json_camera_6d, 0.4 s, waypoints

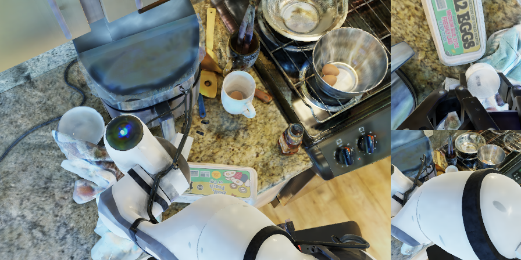R -119 108 1168, 1 30 95, -30 91 -29, 41. Camera 1284, 0 -32 -95
{"arm": {"position": [-0.119, 0.108, 1.168], "rotation": [0.954, 0.285, -0.097, -0.301, 0.909, -0.288], "gripper": 0.041}}

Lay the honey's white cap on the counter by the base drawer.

{"arm": {"position": [-0.288, 0.147, 1.174], "rotation": [0.986, 0.157, -0.053, -0.165, 0.934, -0.318], "gripper": 0.030}}
